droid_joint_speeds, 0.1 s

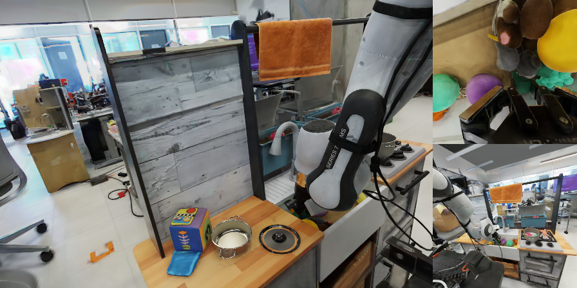R joints 3 80 -8 -81 -9 176 24, 680 -48 37, 25 -13 -96, 24 97 -7, 29. Camera 245 434 538, 85 -41 -33, -48 -86 -14

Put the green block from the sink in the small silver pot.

[0.01, -0.07, 0.00, -0.09, -0.01, 0.02, 0.01, 1.00]
